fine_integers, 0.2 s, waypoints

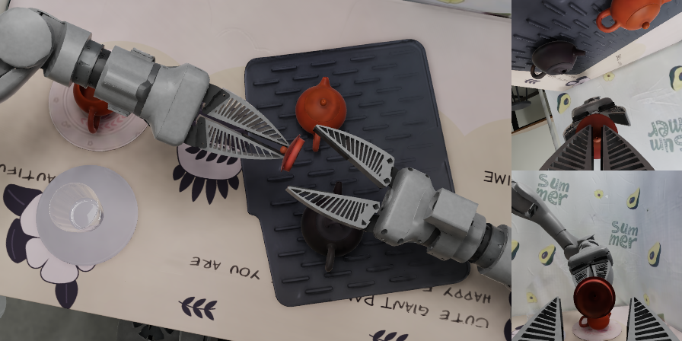R 303 -44 189, 25 96 12, 97 -25 0, 79. L 315 4 194, -17 -94 -28, 90 -27 35, 9. Base. Camera 91 -9 1035, 22 4 -98, 17 -98 0
30297,-4436,18851,-12918,-10004,-14590,7856,31489,373,19369,17181,9548,-9322,921,0,0,0

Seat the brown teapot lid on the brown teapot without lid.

29893,-6742,18651,-12956,-9922,-14678,7996,32585,5645,18369,18824,10523,-8358,323,-58,-16,10
